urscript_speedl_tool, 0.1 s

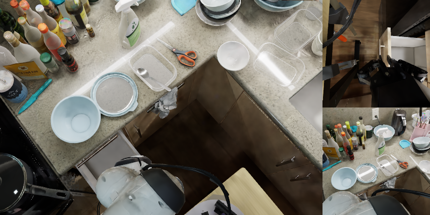R -93 1367 -1, -40 91 -13, -62 -17 76, 26. Camera 1258, 0 96 28, 100 0 0

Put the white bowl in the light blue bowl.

speedl(in_tool([-0.102, 0.085, -0.192, 0.05, -0.20, 0.25]), a=5)
rq_move(180)
